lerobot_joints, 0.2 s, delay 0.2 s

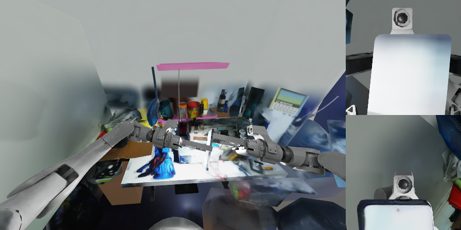R joints -79 -57 28 -111 89 -49 58, 381 -146 355, 27 96 6, 63 -14 -76, 109. L joints 20 41 34 -104 -80 61 -49, 350 -119 324, -27 -96 -5, -63 14 77, 89. Base. Camera 47 26 659, 87 0 -49, 0 -100 0
{"right_j1.pos": -79.3, "right_j2.pos": -57.4, "right_j3.pos": 27.6, "right_j4.pos": -111.4, "right_j5.pos": 88.7, "right_j6.pos": -49.1, "right_j7.pos": 57.9, "right_grip.pos": 91, "left_j1.pos": 19.9, "left_j2.pos": 40.6, "left_j3.pos": 34.0, "left_j4.pos": -104.3, "left_j5.pos": -79.8, "left_j6.pos": 60.6, "left_j7.pos": -48.5, "left_grip.pos": 74, "forward.pos": 0.0, "left.pos": 0.0, "turn_left.pos": 0.0}

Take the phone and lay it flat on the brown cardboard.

{"right_j1.pos": -79.8, "right_j2.pos": -57.5, "right_j3.pos": 28.4, "right_j4.pos": -110.9, "right_j5.pos": 88.4, "right_j6.pos": -49.2, "right_j7.pos": 59.6, "right_grip.pos": 93, "left_j1.pos": 19.8, "left_j2.pos": 41.3, "left_j3.pos": 34.0, "left_j4.pos": -104.3, "left_j5.pos": -79.7, "left_j6.pos": 60.6, "left_j7.pos": -49.6, "left_grip.pos": 58, "forward.pos": 0.0, "left.pos": 0.0, "turn_left.pos": 0.0}
